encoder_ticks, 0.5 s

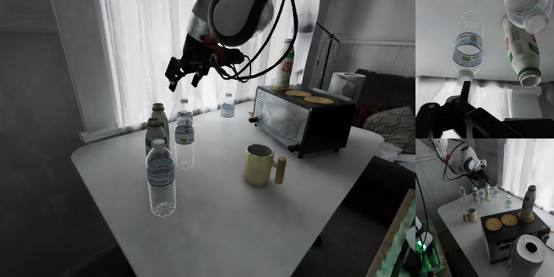R joints 9 13 2 -125 -16 167 18, 656 147 255, 47 5 -88, -14 99 -1, 88. Camera 109 497 399, 69 -58 -44, -63 -78 3
2154,2191,2076,624,1870,3947,2256,88

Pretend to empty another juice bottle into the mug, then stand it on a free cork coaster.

2191,2242,2066,660,1835,3975,2296,87
